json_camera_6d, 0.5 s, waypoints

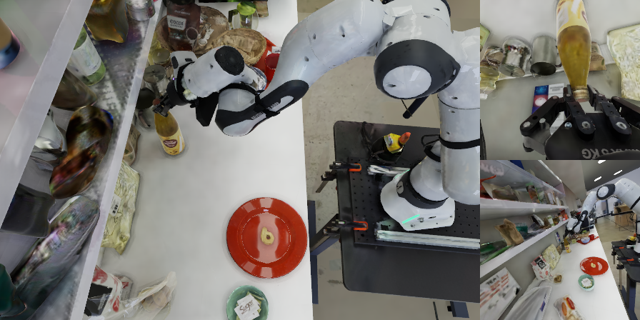R -246 -166 925, -66 14 74, -30 85 -43, 31. Camera 1008, 0 -45 -89
{"arm": {"position": [-0.246, -0.166, 0.925], "rotation": [0.687, 0.507, 0.520, -0.299, 0.850, -0.433], "gripper": 0.031}}

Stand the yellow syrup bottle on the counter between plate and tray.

{"arm": {"position": [-0.206, -0.193, 0.849], "rotation": [0.684, 0.509, 0.523, -0.300, 0.849, -0.434], "gripper": 0.000}}
